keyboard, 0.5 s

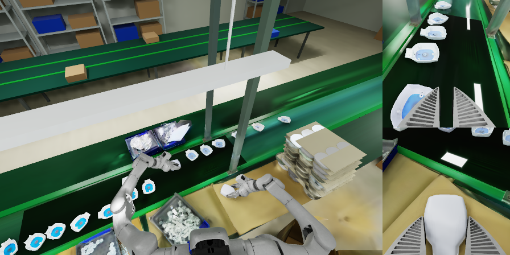R 252 1239 565, -53 82 22, 51 10 85, 80. L -128 1223 763, 63 71 31, 54 -11 -84, 24. Camera 1300, -1 72 70, 100 2 0

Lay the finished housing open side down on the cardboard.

R> d1 f12 s1 x14 L> a7 f7 w4 i6 e2 j9
